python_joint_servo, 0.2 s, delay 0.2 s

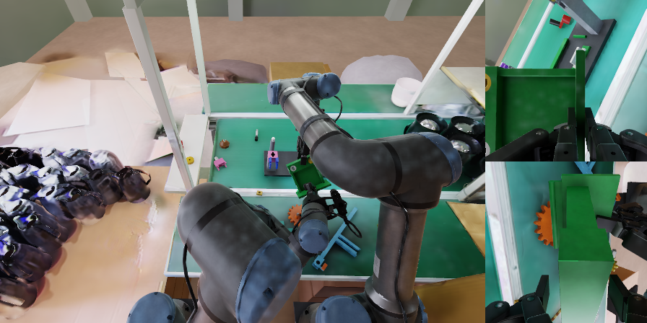R joints -78 -120 -70 -119 102 99, 519 -204 207, -65 8 -76, -76 2 65, 58. L joints -137 -118 -123 26 116 37, 423 -247 154, 82 -25 -51, -56 -43 -70, 10. Camera -85 -1 914, 65 2 -76, 3 -100 -1
right.servo_j([-1.363, -2.098, -1.214, -2.080, 1.779, 1.734])
right.gripper.move(0.058)
left.servo_j([-2.397, -2.052, -2.150, 0.462, 2.024, 0.649])
left.gripper.move(0.010)

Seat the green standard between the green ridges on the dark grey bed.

right.servo_j([-1.364, -2.094, -1.224, -2.074, 1.785, 1.741])
right.gripper.move(0.018)
left.gripper.move(0.000)
